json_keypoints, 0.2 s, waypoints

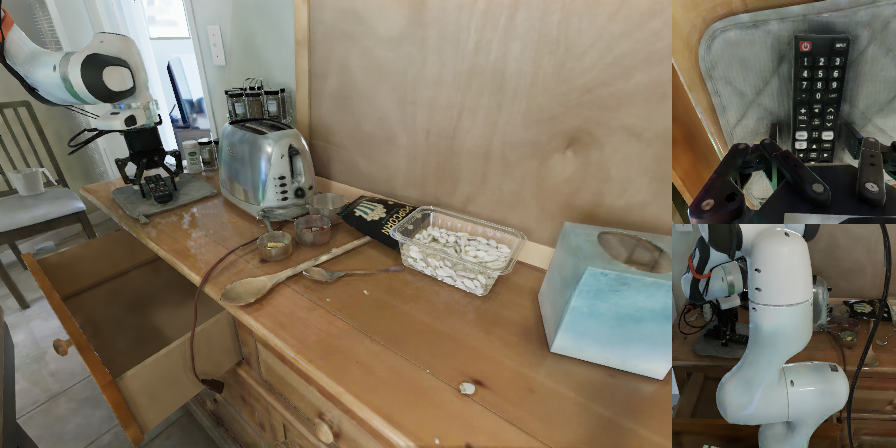R 445 287 14, 0 -2 -100, 100 -10 0, 69. Camera 282 -590 339, 57 66 -48, 75 -66 -1
{"arm": {"points": [445.4, 289.1, 134.0, 401.0, 291.5, 14.0, 489.5, 282.7, 14.0]}}

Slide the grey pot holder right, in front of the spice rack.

{"arm": {"points": [444.7, 288.8, 142.1, 400.0, 293.6, 22.3, 488.4, 284.3, 21.9]}}
